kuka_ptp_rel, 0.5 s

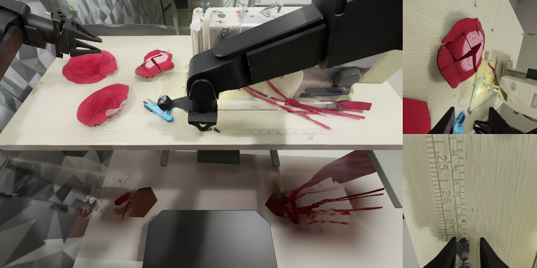R joints -88 10 113 -98 -85 -1 67, 472 26 16, -1 0 -100, 100 -4 -1, 21. L joints 56 -47 -39 60 116 18 -77, 681 334 125, 29 -80 -53, 18 -50 85, 30. Torso joints 120. Base. Camera 219 27 399, 50 1 -86, 0 -100 -1

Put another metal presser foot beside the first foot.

R: PTP_REL {A1 -3.02, A2 0.52, A3 -2.02, A4 -1.39, A5 -3.47, A6 -1.29, A7 2.56}
R: GRIP(21.9)
L: GRIP(30.3)
